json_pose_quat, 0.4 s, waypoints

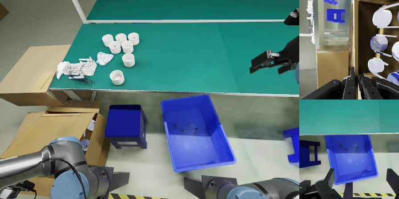R 417 -359 386, 27 0 -96, 1 -100 0, 87. L 96 756 -82, 94 3 -34, -34 -8 -94, 6. Camera 85 -1 752, 48 8 -88, 8 -100 -5
{"right": {"position": [0.417, -0.359, 0.386], "rotation": [0.001, -0.991, -0.003, -0.136], "gripper": 0.087}, "left": {"position": [0.096, 0.756, -0.082], "rotation": [0.397, -0.607, 0.550, -0.414], "gripper": 0.006}}

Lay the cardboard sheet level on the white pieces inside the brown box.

{"right": {"position": [0.417, -0.359, 0.387]}, "left": {"position": [0.112, 0.760, -0.182], "rotation": [0.412, -0.586, 0.571, -0.401], "gripper": 0.000}}
